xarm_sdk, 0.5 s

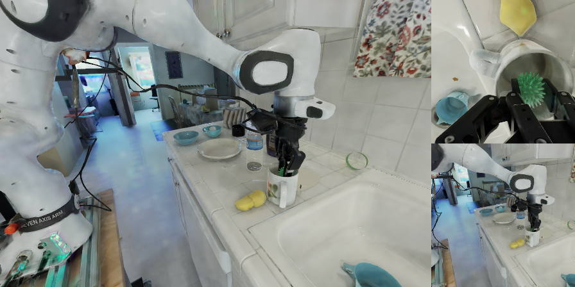R 598 -323 93, 0 0 -100, 47 88 0, 31. Camera 217 -602 376, 46 80 -38, 85 -52 -7
arm.set_servo_cartesian([598.4, -322.8, 93.2, 179.9, -0.3, 151.9])
arm.set_gripper_position(301)

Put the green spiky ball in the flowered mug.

arm.set_servo_cartesian([594.3, -319.3, 74.6, 179.7, -0.3, 151.9])
arm.set_gripper_position(0)
